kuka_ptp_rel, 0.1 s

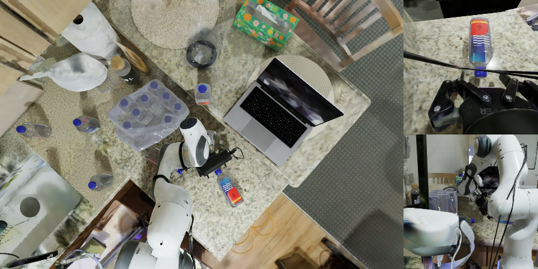R joints 15 36 2 -100 -32 103 -33, 34 -541 245, -61 28 -74, 38 92 3, 88. Camera 152 -590 1481, 3 -4 -100, -82 -57 0

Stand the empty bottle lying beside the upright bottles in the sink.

PTP_REL {A1 -0.03, A2 -0.11, A3 0.05, A4 -0.20, A5 -0.05, A6 0.23, A7 0.06}
